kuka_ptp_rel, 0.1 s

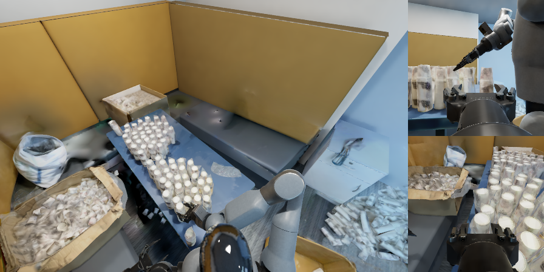R joints -109 -79 94 135 141 12 42, 314 182 166, 47 63 -62, 80 -60 0, 55. L joints 139 -66 -74 -117 -66 -32 82, 138 256 128, 61 -79 10, -79 -61 0, 82. Camera -43 57 1143, 68 -1 -73, 0 -100 0

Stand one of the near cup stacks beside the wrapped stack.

R: PTP_REL {A1 -0.35, A2 -0.38, A3 -0.22, A4 -0.50, A5 -0.29, A6 0.12, A7 -0.13}
R: GRIP(52.8)
